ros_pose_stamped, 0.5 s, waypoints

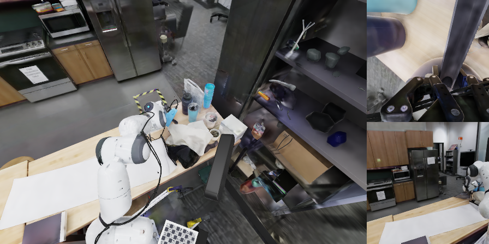R 514 -579 88, 13 -47 -88, -25 84 -48, 30. Camera -149 -203 1116, 45 -35 -82, -62 -78 0
pose: {position: {x: 0.5141, y: -0.5789, z: 0.0880}, orientation: {x: -0.137, y: 0.959, z: -0.247, w: 0.032}}
gripper: {position: 0.0300}

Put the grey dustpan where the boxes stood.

pose: {position: {x: 0.5113, y: -0.5813, z: 0.0901}, orientation: {x: -0.141, y: 0.955, z: -0.256, w: 0.041}}
gripper: {position: 0.0005}
